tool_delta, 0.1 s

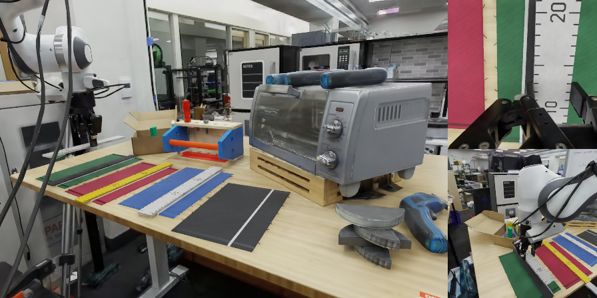R -450 212 895, -1 100 -2, -86 0 51, 40. Camera 305, -1 28 96, 100 5 0

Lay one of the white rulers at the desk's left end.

R489561491500497503460
